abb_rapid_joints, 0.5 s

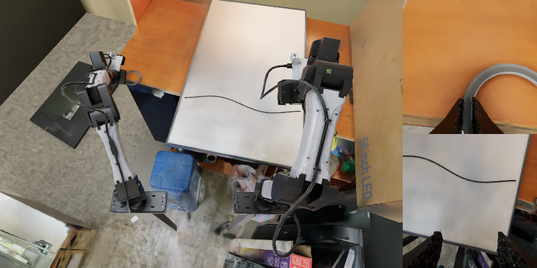R joints -14 76 98 -85 -6 -13, 267 -275 316, 46 0 -89, 0 -100 0, 55. L joints 20 150 120 -21 22 25, 619 391 14, 68 -16 -72, -23 -97 -1, 11. Camera -162 -16 899, 45 1 -89, 1 -100 -1
T_ROB_R: MoveAbsJ [-14.5,76.2,98.4,-85.3,-6.4,-13.2], vmax, fine, tool0;
T_ROB_R: g_MoveTo 55.1;
T_ROB_L: MoveAbsJ [20.3,149.7,120.4,-21.2,22.1,25.3], vmax, fine, tool0;
T_ROB_L: g_MoveTo 10.9;

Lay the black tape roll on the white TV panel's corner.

T_ROB_R: MoveAbsJ [-22.7,79.2,91.6,-78.5,-7.1,-13.9], vmax, fine, tool0;
T_ROB_R: g_MoveTo 28.2;
T_ROB_L: MoveAbsJ [19.7,146.1,126.8,-34.1,21.7,24.9], vmax, fine, tool0;
T_ROB_L: g_MoveTo 0.0;
